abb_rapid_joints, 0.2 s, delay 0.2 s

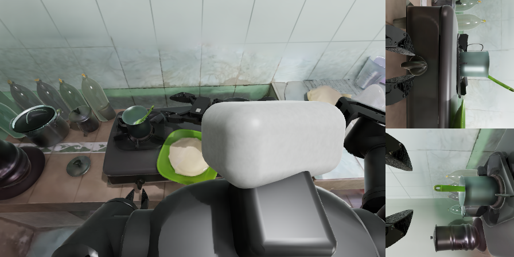R joints 105 -144 -96 -118 104 -13 15, 445 181 407, 39 90 -21, -92 40 0, 69. L joints 46 16 -4 -82 15 -56 6, 236 317 100, 100 4 -5, 4 -100 0, 34. Camera -25 88 908, 59 0 -81, -1 -100 0
T_ROB_R: MoveAbsJ [105.2,-143.6,-95.6,-117.7,104.5,-13.3,15.4], vmax, fine, tool0;
T_ROB_R: g_MoveTo 68.8;
T_ROB_L: MoveAbsJ [45.7,16.1,-4.4,-81.9,14.8,-56.1,5.6], vmax, fine, tool0;
T_ROB_L: g_MoveTo 34.2;

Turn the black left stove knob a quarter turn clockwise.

T_ROB_R: g_MoveTo 68.9;
T_ROB_L: MoveAbsJ [43.0,17.2,-6.8,-78.6,14.9,-58.4,7.9], vmax, fine, tool0;
T_ROB_L: g_MoveTo 35.4;
